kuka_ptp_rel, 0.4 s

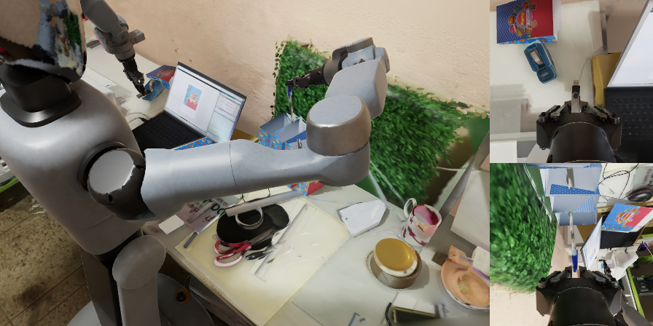R joints -129 -43 91 71 -103 10 60, 612 -117 353, 17 80 -58, -98 21 0, 14. L joints 113 62 -9 -81 -140 23 26, 483 506 105, 14 -1 -99, -6 -100 0, 18. Camera -171 -617 957, 53 46 -72, 65 -76 0

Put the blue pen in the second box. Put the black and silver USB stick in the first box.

R: PTP_REL {A1 -4.54, A2 0.48, A3 -0.85, A4 0.15, A5 -0.60, A6 -4.52, A7 -2.62}
R: GRIP(0.0)
L: PTP_REL {A1 0.08, A2 0.17, A3 0.17, A4 0.00, A5 -0.17, A6 -0.11, A7 0.15}
L: GRIP(0.0)
